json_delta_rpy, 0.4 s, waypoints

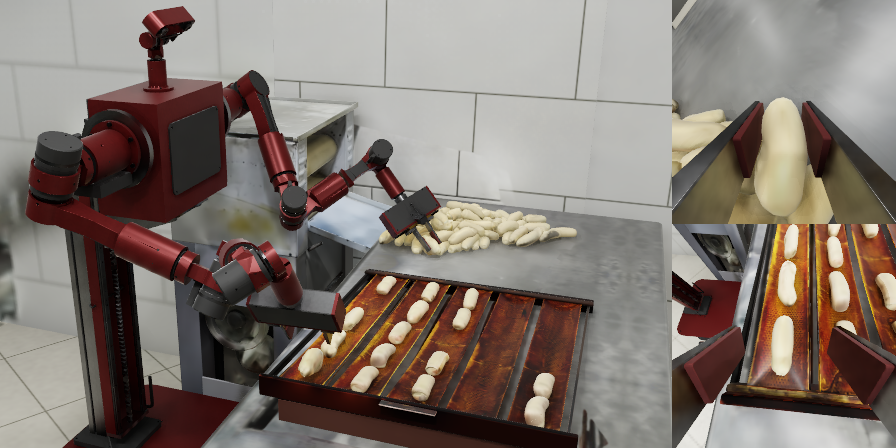R 529 -382 157, -4 63 -78, 100 7 1, 69. L 572 435 41, 66 -19 -73, -61 -70 -37, 30. Camera 1028 -1617 860, -32 88 -34, 94 34 0

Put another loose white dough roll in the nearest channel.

{"right": {"position": {"x": 0.3, "y": -1.2, "z": -3.0}, "rotation": {"roll": 0.0, "pitch": 0.3, "yaw": -0.4}, "grip": 0.76}, "left": {"position": {"x": -15.2, "y": -7.4, "z": 43.4}, "rotation": {"roll": 0.2, "pitch": -0.3, "yaw": -0.2}, "grip": 0.30}}
